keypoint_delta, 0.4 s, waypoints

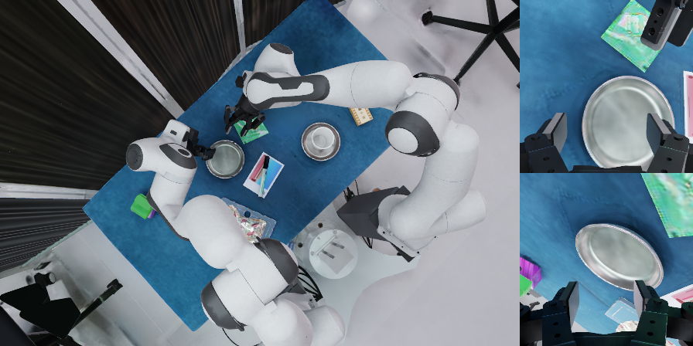R -83 1382 280, -42 71 -57, 88 46 -9, 45. L -187 1373 228, 43 87 23, 84 -29 -46, 62. Camera 1496, 0 99 10, 100 0 0

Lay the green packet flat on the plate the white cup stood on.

R570519518488534579479497503 L571508538476513542452519439
